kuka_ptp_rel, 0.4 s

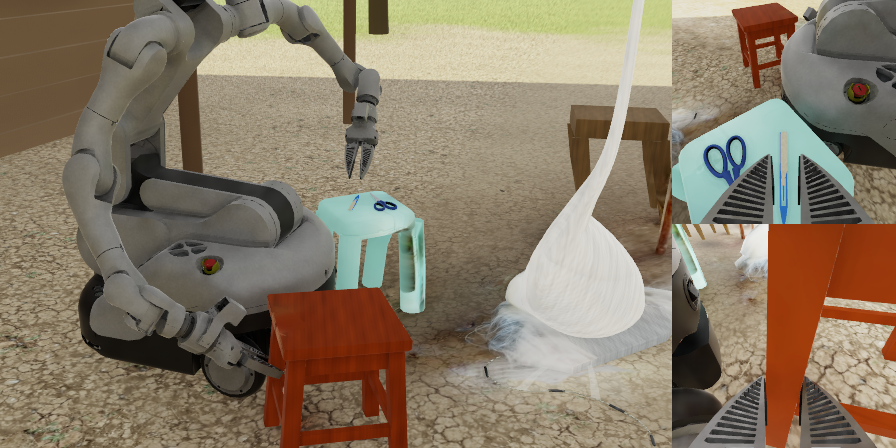R joints -74 -24 14 -63 -2 23 54, 327 -301 161, 56 56 -61, 70 -71 -1, 38. L joints -60 88 169 -58 -59 -57 -71, 280 434 413, 10 -71 -70, -99 -13 0, 28. Camera 971 -1676 1060, -32 88 -34, 94 34 0

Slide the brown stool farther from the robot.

R: PTP_REL {A1 3.18, A2 -0.29, A3 -0.89, A4 2.01, A5 -0.46, A6 -0.84, A7 0.25}
R: GRIP(0.0)
L: PTP_REL {A1 -6.15, A2 -0.01, A3 5.66, A4 0.11, A5 -0.64, A6 0.29, A7 -1.20}
L: GRIP(28.3)
